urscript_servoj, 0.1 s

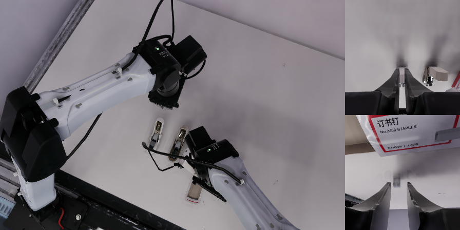R joints 47 115 77 -63 8 -33, 227 -123 25, -3 -23 -97, 99 -15 1, 21. L joints -27 118 100 -62 -7 -29, 367 125 96, 22 3 -98, 6 -100 -1, 3. Camera 143 11 759, 29 12 -95, 40 -92 1
servoj([0.8160, 2.0052, 1.3409, -1.0968, 0.1357, -0.5806]) # right
rq_move(197) # right
servoj([-0.4686, 2.0517, 1.7479, -1.0904, -0.1214, -0.5076]) # left
rq_move(248) # left

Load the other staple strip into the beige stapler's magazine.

servoj([0.8045, 2.0105, 1.3023, -1.0619, 0.1218, -0.5749]) # right
rq_move(194) # right
